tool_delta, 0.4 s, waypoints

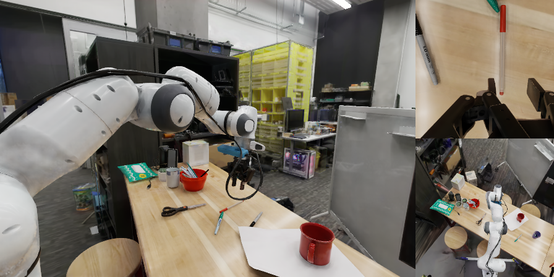R 130 371 824, -13 99 -11, -65 0 76, 43. Camera 460, 0 19 98, 100 0 0

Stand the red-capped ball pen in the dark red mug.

R489500536500499499485
